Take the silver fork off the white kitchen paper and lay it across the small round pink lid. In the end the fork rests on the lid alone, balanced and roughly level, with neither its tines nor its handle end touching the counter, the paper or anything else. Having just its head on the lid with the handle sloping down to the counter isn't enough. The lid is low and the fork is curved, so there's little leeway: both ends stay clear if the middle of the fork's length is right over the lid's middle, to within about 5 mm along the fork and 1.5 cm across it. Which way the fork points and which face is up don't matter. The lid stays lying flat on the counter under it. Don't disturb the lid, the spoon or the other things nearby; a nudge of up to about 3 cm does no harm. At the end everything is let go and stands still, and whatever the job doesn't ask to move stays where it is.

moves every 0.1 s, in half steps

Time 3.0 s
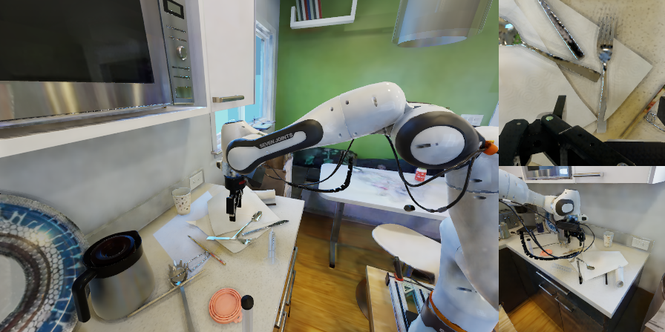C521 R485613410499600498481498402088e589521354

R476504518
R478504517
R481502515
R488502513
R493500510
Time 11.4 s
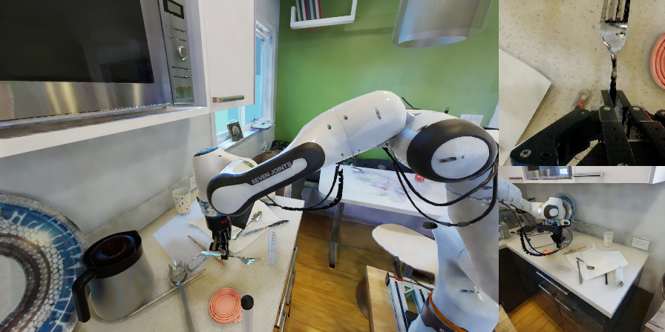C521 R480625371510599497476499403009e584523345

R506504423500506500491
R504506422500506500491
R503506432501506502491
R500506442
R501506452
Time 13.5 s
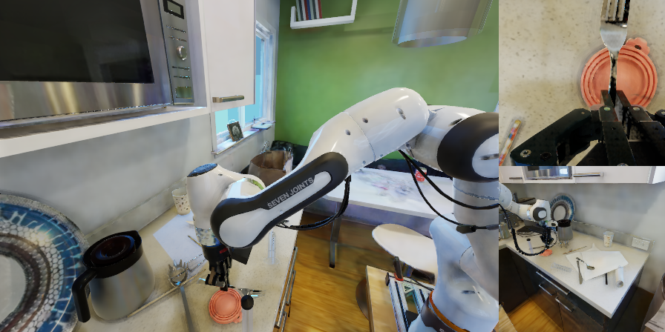C521 R481629349510599496472499404009e587520339

R496500505
R496500507
R496500505
R497500503
hold
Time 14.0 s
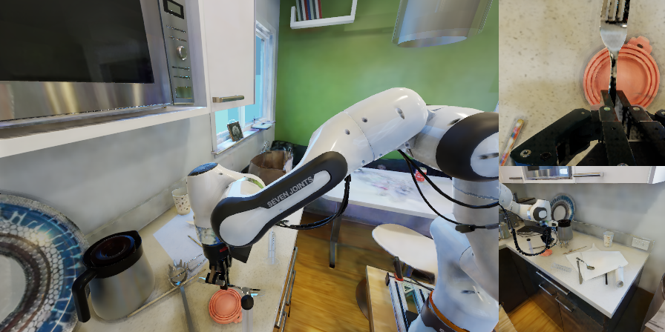C521 R481628350510599496472499404009e587520340

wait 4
R496506493
R494510486500496500491
R490522478500490500491
R486530475500486500491
R486536477500484500491
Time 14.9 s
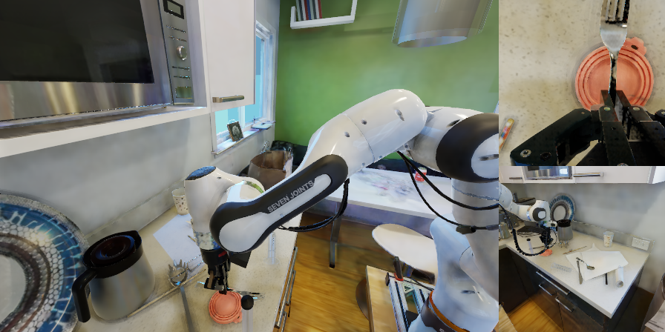C521 R481630347510599497475499403009e586521339

R487532482500486500491
R488528490500490500491
R489524495500492500491
R490522497499492502491
R492524498499492502491
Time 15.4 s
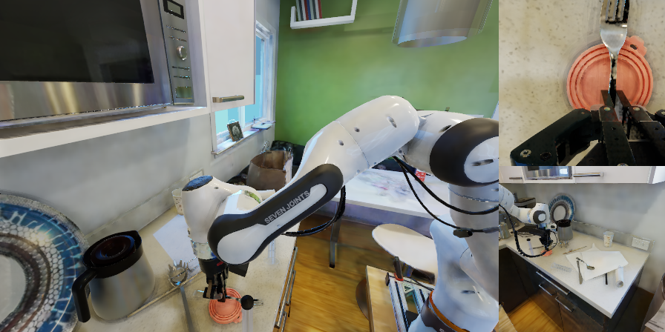C521 R480635345510599497479500402009e584523339

R495520496499494502491
R497520497
R497520495
R499516496
R499512496
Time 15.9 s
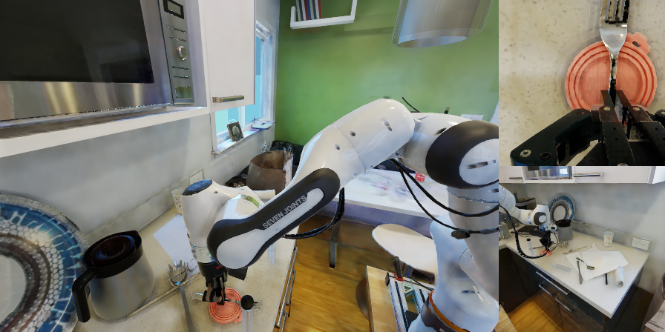C521 R479637345510599497479499402009e583524339

R501508498
R501506498
R501506498
R501506498
R501506498
R502504499
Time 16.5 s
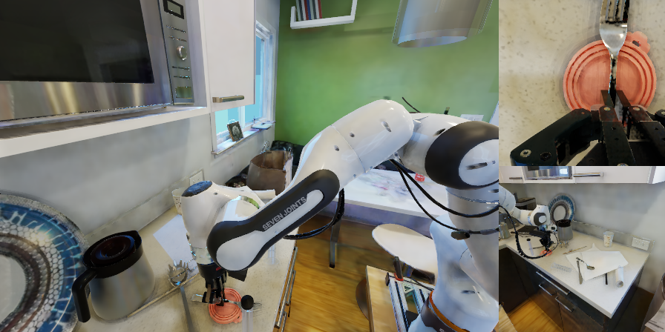C521 R479638345510599497481499402009e582524339

R502504501
R504502501
R503500503
hold
hold
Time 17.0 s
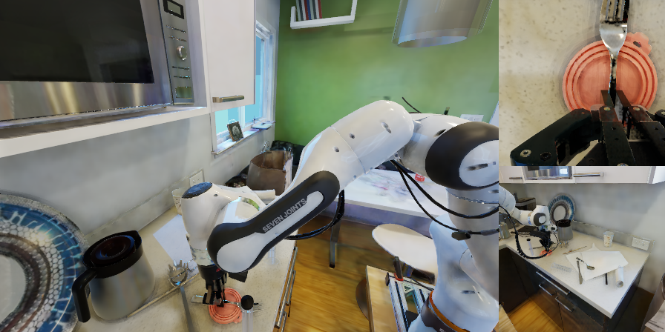C521 R479638345510599498481500402009e582524339

hold
R502498501500500500519
R502498501500500500519
R502498499500500500519
R501498496500500500510
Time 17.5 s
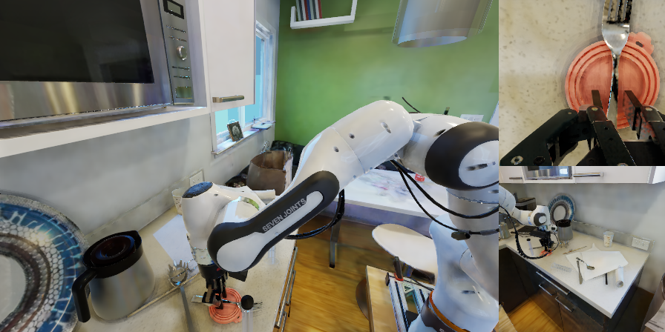C521 R479638346510599498481500402028e582524339

R501498496
R501498496
R501498496
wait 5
R502490501
R502480501
R502452501500500500514
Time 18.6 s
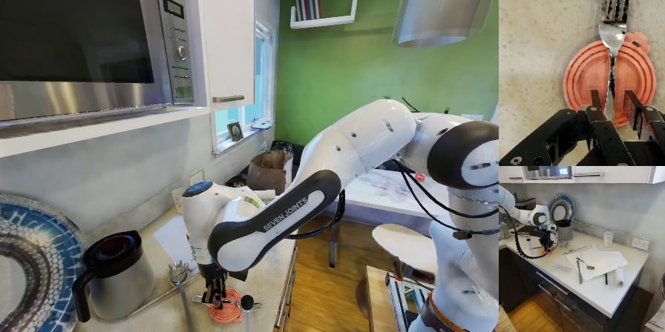C521 R479637345509600498481500402030e583523339

R502426501501500498514
R504412499499500498525
R502408501499500498516
R500426500499500496518
R500448500499500496511
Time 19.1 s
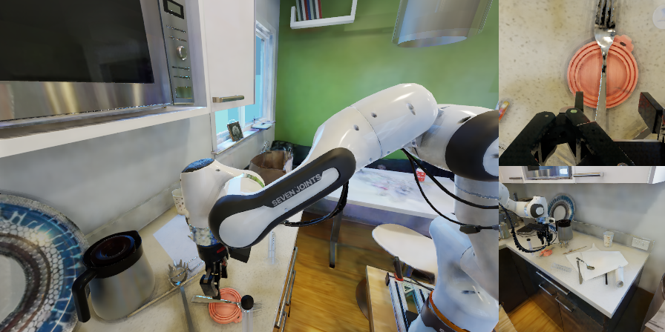C521 R479623345508600498482500402059e588520338

R498474499
R496490501
R496498501
R496500501
R496500501
R496500501
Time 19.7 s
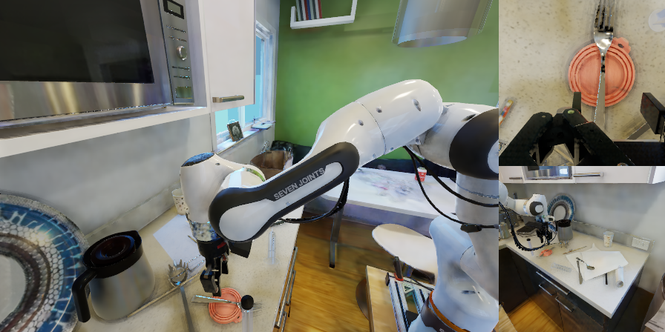C521 R480620345509600498482500402061e589519338

R494500500
R491502502
R491504502
R494504500
R496504501
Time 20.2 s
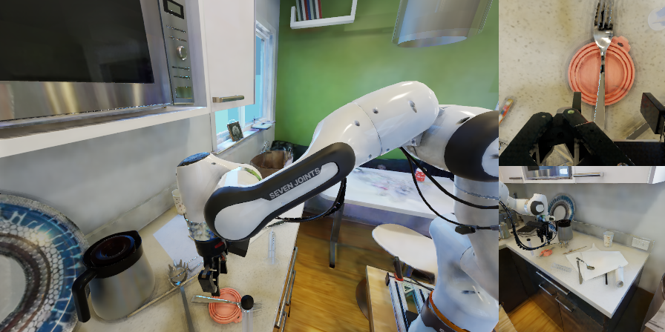C521 R479620345510599498482500402061e588520338

hold
hold
hold
hold
hold
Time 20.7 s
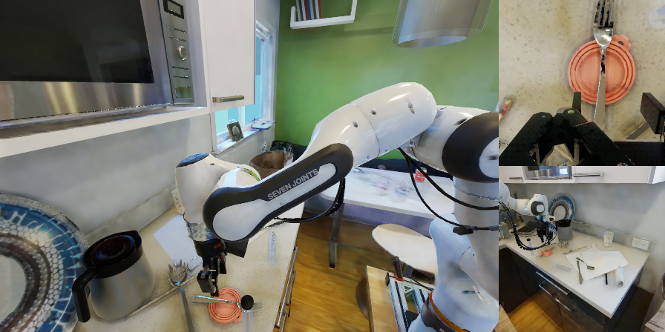C521 R479621345510599498482500402061e587520338

hold
hold
R502498499
R503498497
R503498497
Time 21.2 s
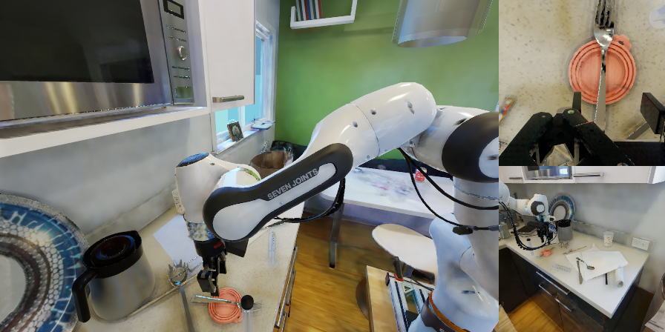C521 R479621345510599498481500402061e587520338

R503498497
R502498499
hold
hold
hold
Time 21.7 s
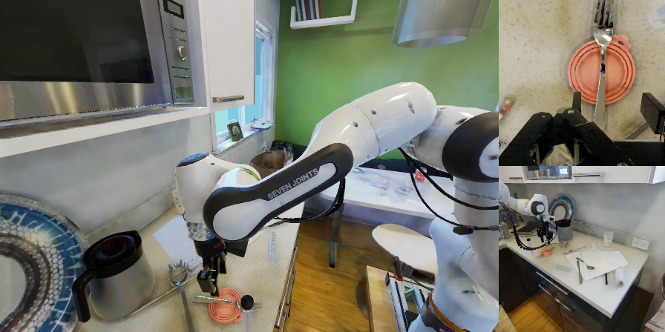C521 R479621345510599498482500402061e587520338

hold
hold
hold
hold
hold
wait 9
done
